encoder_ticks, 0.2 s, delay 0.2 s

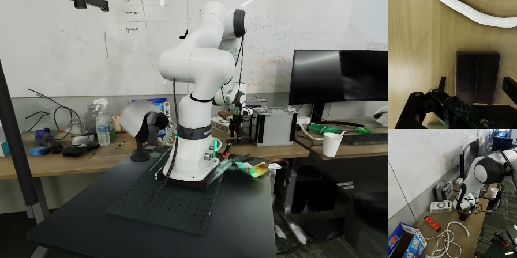R joints -3 47 -4 -115 9 161 43, 558 -82 22, -3 0 -100, 85 53 -2, 88. Camera -705 -222 525, 90 29 -33, 31 -95 0
2011,2585,2000,742,2149,3875,2536,88

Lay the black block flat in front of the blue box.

2011,2606,2001,753,2149,3903,2537,88
